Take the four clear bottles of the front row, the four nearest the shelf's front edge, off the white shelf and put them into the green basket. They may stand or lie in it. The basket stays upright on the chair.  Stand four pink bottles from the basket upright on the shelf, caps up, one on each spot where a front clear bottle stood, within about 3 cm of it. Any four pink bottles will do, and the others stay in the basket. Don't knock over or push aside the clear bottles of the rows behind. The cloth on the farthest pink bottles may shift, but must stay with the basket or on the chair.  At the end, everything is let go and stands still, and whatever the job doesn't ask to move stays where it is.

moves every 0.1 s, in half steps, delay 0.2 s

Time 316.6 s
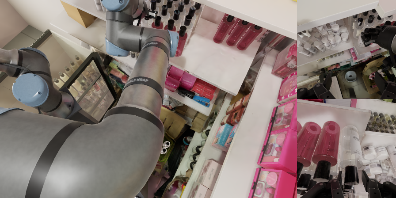C568 R500627401526572565407500537044 L449590384535589529566499425087

R503502503
R501500501500500500467
R500500500500500500473
R496490493500500500473
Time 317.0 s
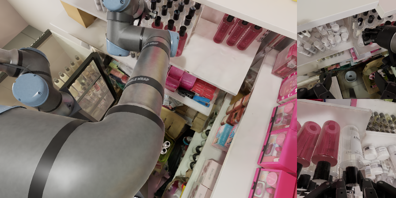C568 R500627401526572565407500537027 L449590384535589529566499425087

R492482486500500500473
R488474479
R483464471
R482460470
R481458469
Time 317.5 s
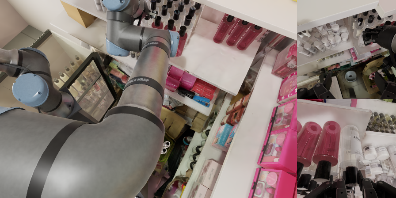C568 R500626400526572565407500537027 L449590384535589529566499425087

R479458467
R483466474
R486474480
R490482487
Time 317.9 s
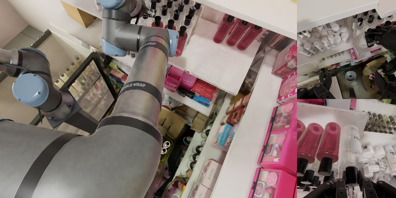C568 R498621396526572565407500537027 L449590384535589529566499425087

R493488493
R494492494
R496494496
R497496497
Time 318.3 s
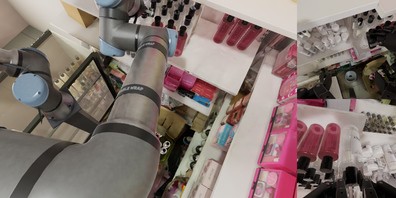C568 R497620395526572565407500537027 L449590384535589529566499425087

R497496497
hold
hold
hold
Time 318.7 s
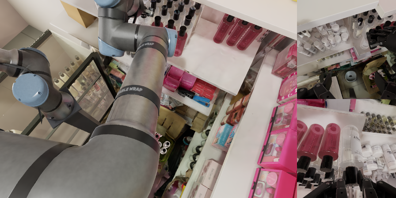C568 R496619395526572565407500537027 L449590384535589529566499425087

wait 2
R499502490
R494506459499504501490
R487512412499508501490
R481518360500514500490
R473526314500516500490
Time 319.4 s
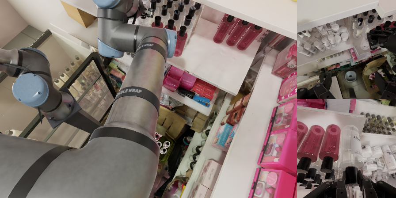C568 R496620392526572564407500538027 L449590384535589529566499425087

R471536283500520500490
R472542273500520500490
R476544289500518500490
R481538331501514499490
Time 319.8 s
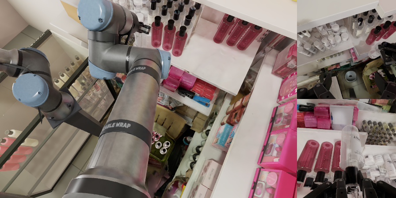C568 R493623369530572562410500544027 L449590384535589529566499425087

R489528385501510499490
R494518433
R498510466
R499504484
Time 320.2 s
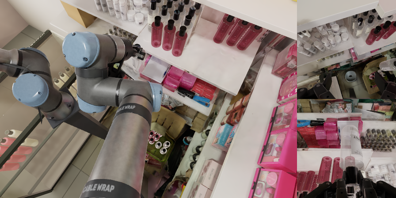C568 R491627350534572560413500549027 L449590384535589529566499425087

R499502493
hold
hold
hold
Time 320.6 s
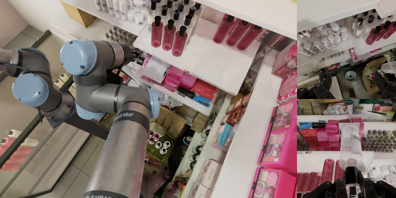C568 R491628348535572560413500550027 L449590384535589529566499425087

hold
R501506504
R504528510499506504490
R510562519496512507490
R515606527493522513490
R522650534490532515490
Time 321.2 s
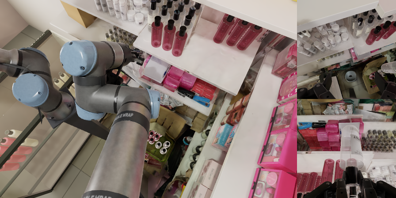C568 R491629349535572560414500551027 L449590384535589529566499425087

R526696536488542517490
R529740533487552518490
R529780522486560520490
R524726513488548514490
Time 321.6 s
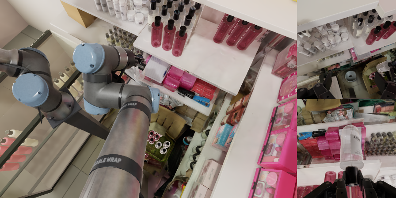C568 R493648353538577551422497563027 L449590384535589529566499425087

R523752498487552513490
R523778478487558510490
R517726478490546507490
R520764455491554506490
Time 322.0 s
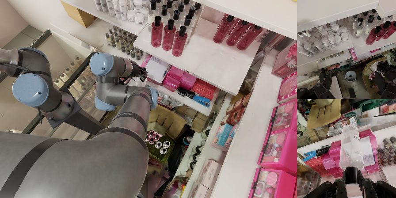C568 R496679354543582538438496579027 L449590384535589529566499425087

R519790428491560503490
R516736437493548501490
R515766407493554498490
R511696425494540497490
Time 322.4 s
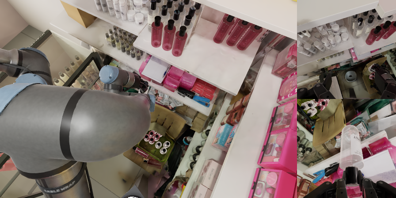C568 R499711348548584524458498591027 L449590384535589529566499425087

R513730396494546494490
R512756363494552491490
R512710383496542493490
R511730350497548489490
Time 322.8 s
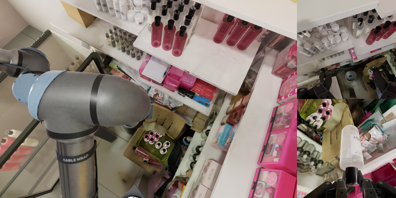C568 R500737338553584512476500597027 L449590384535589529566499425087

R509666386497534491490
R509684354499540487490
R510694329499542484490
R508656356497534486490
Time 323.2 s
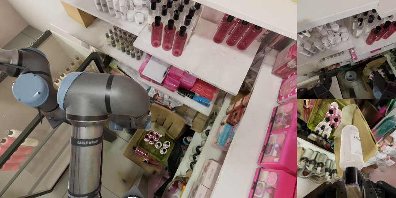C568 R502762322558582502494502600027 L449590384535589529566499425087

R509660335499536484490
R510652326500534483490
R508648316500534480490
R510634321502530482490
